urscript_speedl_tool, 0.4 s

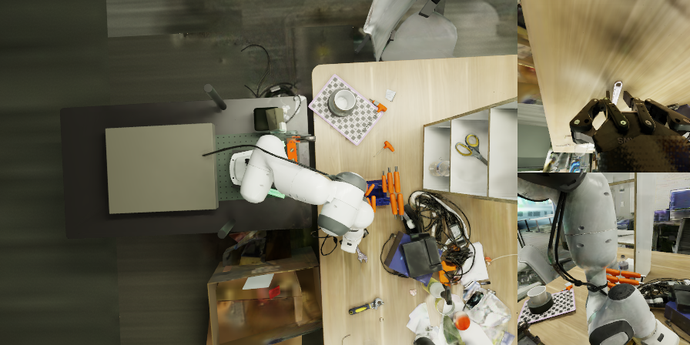R 379 1982 -341, 18 91 -37, 90 0 44, 34. Camera 1996, -4 100 -1, 100 4 0

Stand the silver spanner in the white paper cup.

speedl(in_tool([0.000, 0.001, 0.000, 0.00, 0.00, 0.00]), a=5)
rq_move(149)
